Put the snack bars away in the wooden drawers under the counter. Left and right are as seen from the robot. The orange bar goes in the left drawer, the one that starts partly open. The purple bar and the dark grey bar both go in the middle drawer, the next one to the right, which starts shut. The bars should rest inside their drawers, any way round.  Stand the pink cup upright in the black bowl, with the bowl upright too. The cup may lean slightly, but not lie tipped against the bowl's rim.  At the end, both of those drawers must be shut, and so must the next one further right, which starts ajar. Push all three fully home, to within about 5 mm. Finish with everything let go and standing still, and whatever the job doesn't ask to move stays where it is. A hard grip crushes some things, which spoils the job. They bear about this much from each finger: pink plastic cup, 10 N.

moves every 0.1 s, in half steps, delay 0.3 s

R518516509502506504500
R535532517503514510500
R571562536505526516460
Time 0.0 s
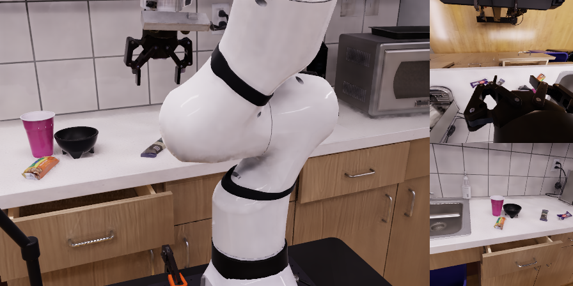C520 R466558500490599511407495463087e517463385

R596586548506538525460
R619606558507544530460
R631616562509546532460
R636620566507548530460
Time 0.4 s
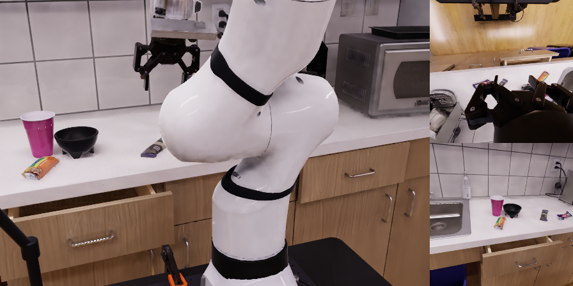C520 R472563503486598514405491470078e518463387

R636622569507548530460
R635622570507548528460
R630620574506546525468
R595588560505532514478
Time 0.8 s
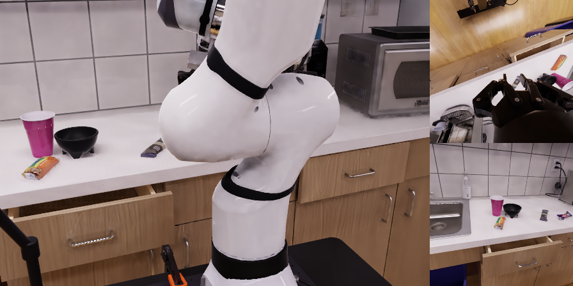C520 R494582513472593523404472497032e518462398

R598586572505532514488
R604590582507536518500
R622606588507540523500
R641620592507542523500
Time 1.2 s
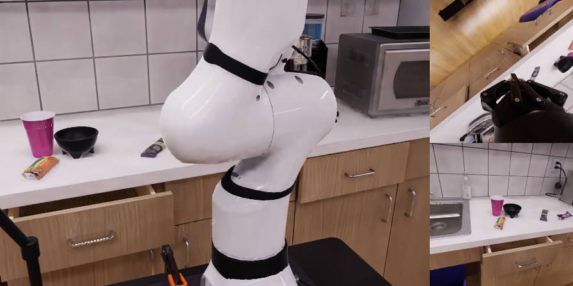C520 R509596518466589531410460516001e515464413

R650628597507542523500
R652632598506542525500
R649634598508542526500
R646636596508542526500
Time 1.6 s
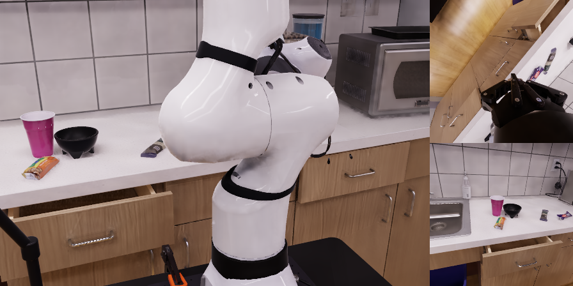C520 R528612528463582543423447536000e511472436

R643638596511542526500
R641638595511542526500
R641638595512542527500
R643636593513544530500
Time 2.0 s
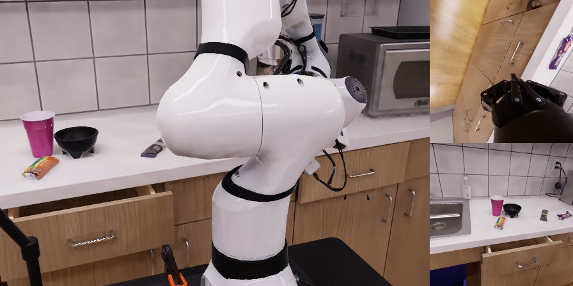C520 R547627537463577552439437549000e515486455

R629628601514542528500
R617620607514540528500
R572586610511528521500
R530554609509516514500
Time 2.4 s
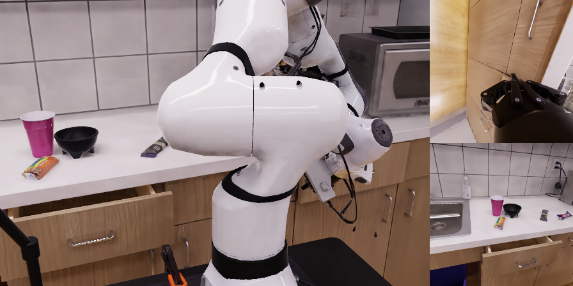C520 R570648549468568565462427557000e528509470

R503526595506508509500
R494508581504506505500
R496502565502506501500
R499504554
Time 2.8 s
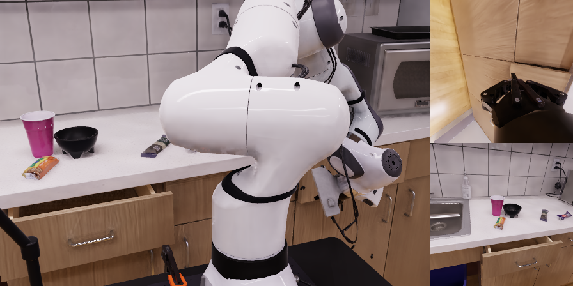C520 R577659561469563571475422557000e535525474

R497506550
R496508548
R494508548
R490504553
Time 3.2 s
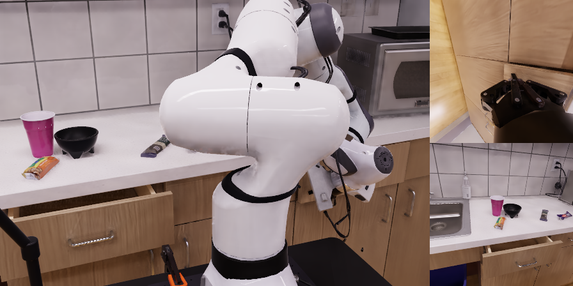C520 R575659568469562572475421557000e534529475

R488502559
R487502560
R490502550
R495502539
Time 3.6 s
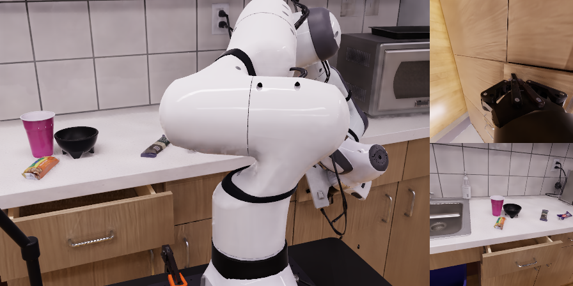C520 R574659572469562572475422557000e533531475

R495500534
R495498534
R495496534
R493496532
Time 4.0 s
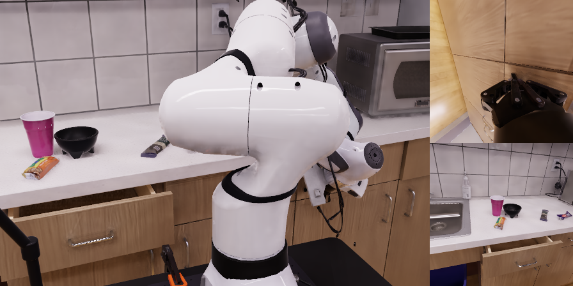C520 R573660574470563572475422558000e533532476

R493494532
R491492531
R490492530
R490490530505500504500
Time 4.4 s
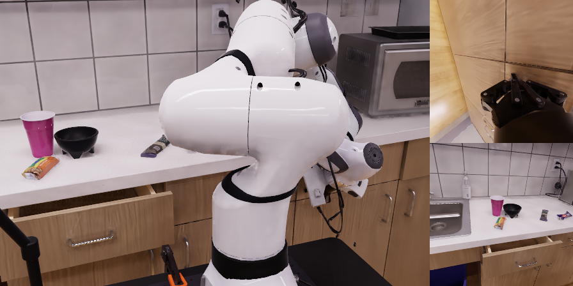C520 R574661575471564571476423559000e533533476

R490490530505500504500
R490490530505500504500
R490490530505498504500
R490490530506498502500
R487488530506498502500
R487488530506498502500
R487488530506498502500
R497490508506498502500
R508490483506498502500
R525492434506498502500
R544496386506498502500
R516482344
R477462322
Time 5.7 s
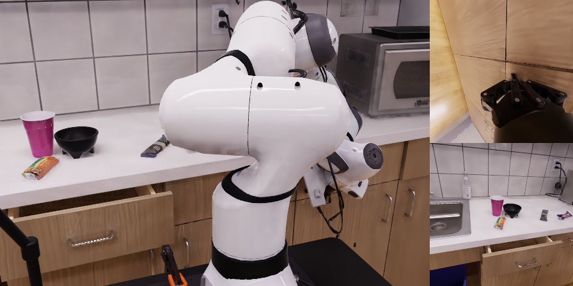C520 R574661574471563572476423559000e534533475

R413434333503500502525
R360412351503500502525
R322400367502500501521
R308398372502500501512
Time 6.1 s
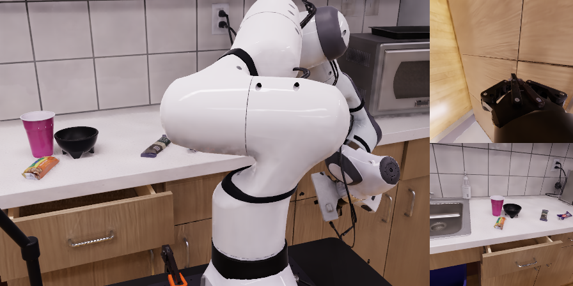C520 R578663558470563572476422558002e536527474

R306400382
R311406389
R322420427
R333434461
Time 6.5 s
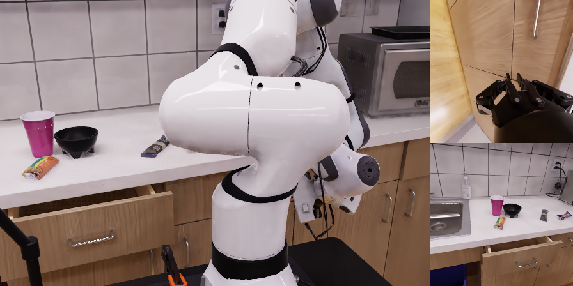C520 R552653544469561573478421557025e528508469

R380468492
R424498507498500493500
R471510498498502493500
R504512488498502493500
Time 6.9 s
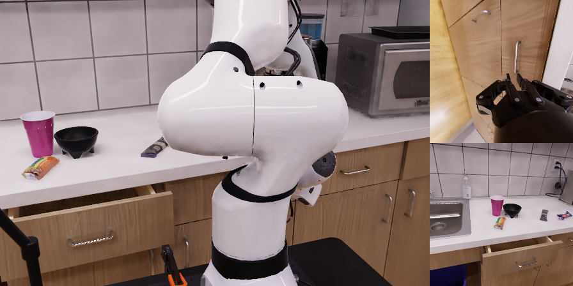C520 R528645541468560573479420556025e519497465

R519510482498502493500
R521508479499502494500
R519506479499502494500
R517506478499502494500
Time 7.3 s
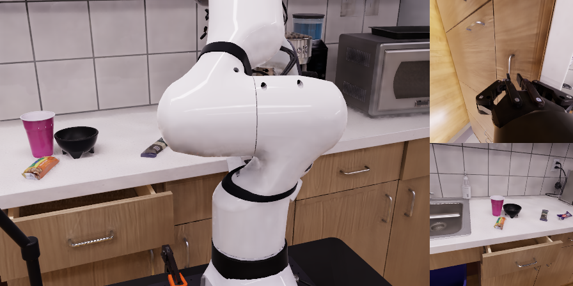C520 R519645544468560573478420556025e514496464

R513504480
R506500482
R502498487
R499494492
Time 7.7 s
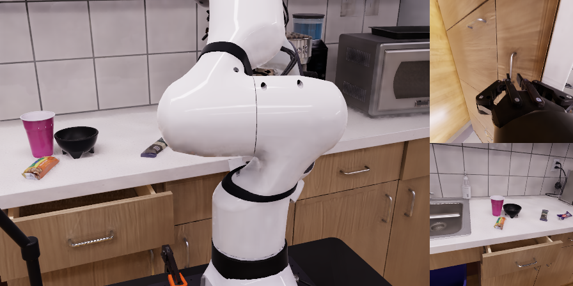C520 R521646543469561573477421557025e514497465

R498492496
R498492499
R497490500
R497492500
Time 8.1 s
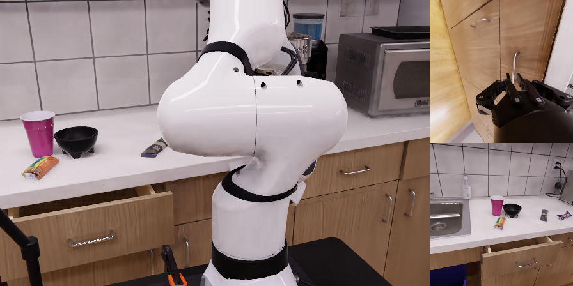C520 R522647541470562573477422557025e515497465

R497494500
hold
hold
hold
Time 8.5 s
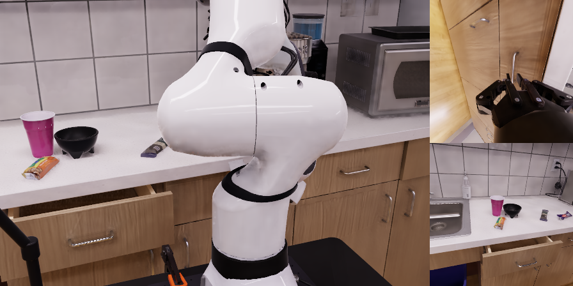C520 R521646541470562573477421557025e515496464

hold
R493510515
R488518526
R484524538
R484534548
R486542545
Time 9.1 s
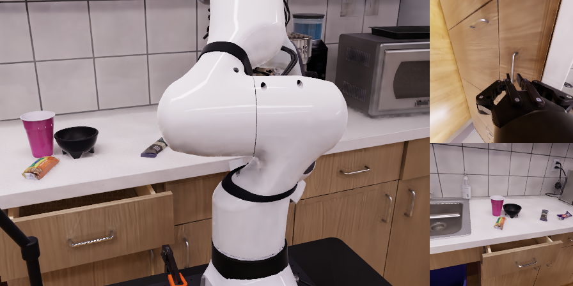C520 R521645542470561573477421557025e514496464

R489546542
R494542531
R499534522
R502528514496500499475
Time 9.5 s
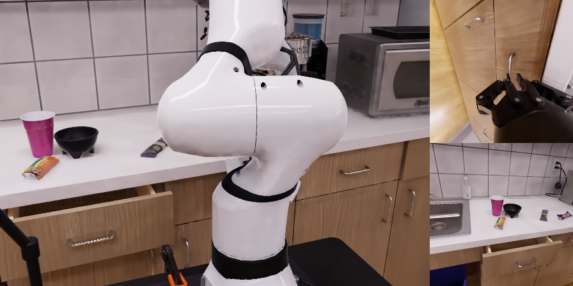C520 R518646546470560574477420556025e514498465

R504522511496500499475
R503520512496500499478
R499514517497500500489
R503518512496500499493
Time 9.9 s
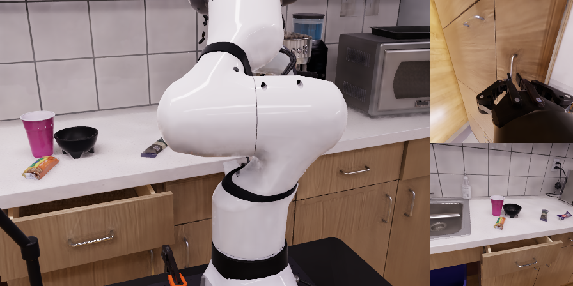C520 R518649547470561573476421556011e513500467

R508526503492500497493
R513530490486500495493
R518534473480500493493
R531536443468500489493
R542540411458500483493
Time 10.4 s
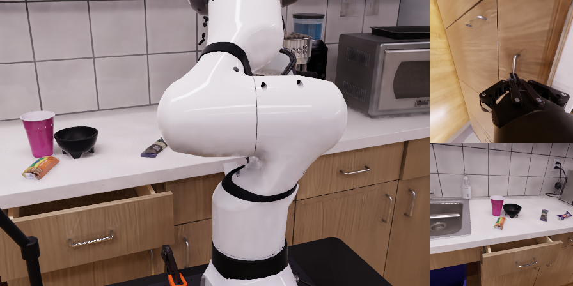C520 R518649547470562573476421557007e513500467

R555542381450498480493
R565544358444498478493
R572546343449498478493
R573548335453500479493
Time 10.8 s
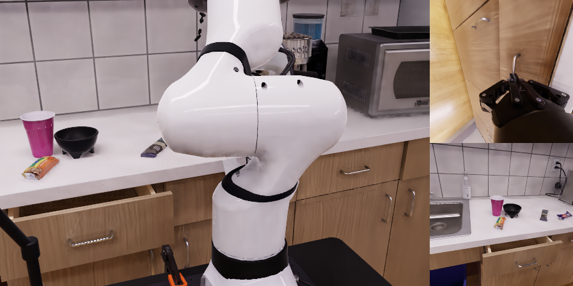C520 R520649543473571566474429566007e512498465

R576548331462500484493
R577546330471500488493
R576546327477498490493
R576546327480498493493
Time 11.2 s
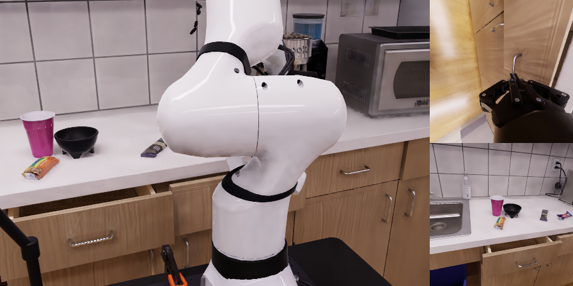C520 R524649531478581554470441575007e511494462

R576546331484498495493
R574546337485498493493
R568546351486498495493
R563546362486498495493
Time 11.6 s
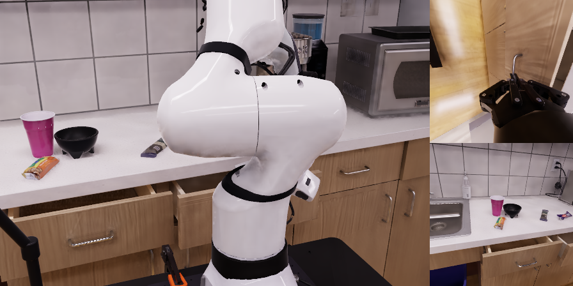C520 R531649515480584550469446578007e513489459

R551546390485498496493
R540546417485498496493
R527540448485498496493
R519536472487498498493
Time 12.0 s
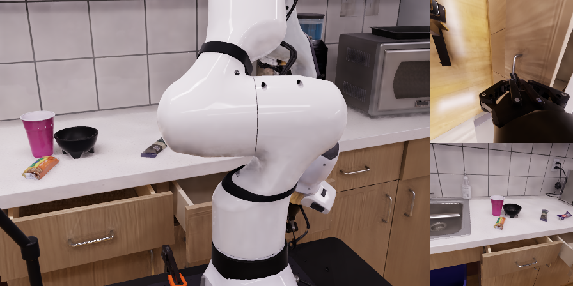C520 R537649500481584550469446578007e516487456

R513530482487496498493
R509524494487496498493
R509524494487498498493
R509524494490498497493
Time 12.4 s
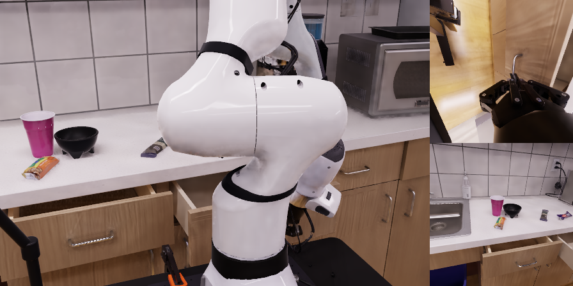C520 R538649498481585550469447579007e517486455

R509524494490498497493
R509524494491498498493
R509524494491498498493
R509524494491498498493
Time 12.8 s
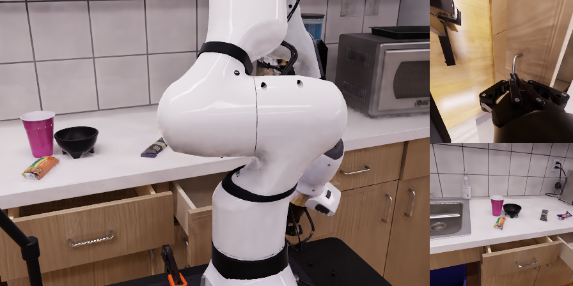C520 R538649498481586548468448579007e516486455

R509524494491498498493
R509524494491498498493
R509524494491498498493
R509524494491498498493
R509524494491498498493
R509524494491498498493
R509524494491498498493
R505514496491498498515
R501504498491498498515
R501504498491498498514
R499504502493498500500
R503482492488498499500
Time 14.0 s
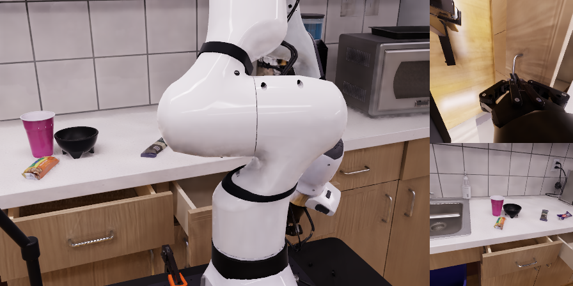C520 R538650497482586547468449580017e516486455

R509458482485498496500
R509406482486496509500
R504364485487494523500
R501374488493496522500
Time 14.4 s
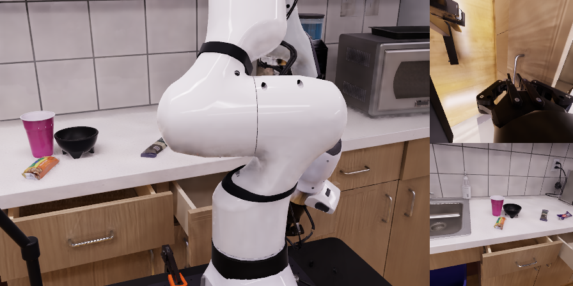C520 R539649496483588544466452581022e516485454

R473362489490494533500
R439360484482488544500
R388382488459480544540
R352402493441474538540e487462422
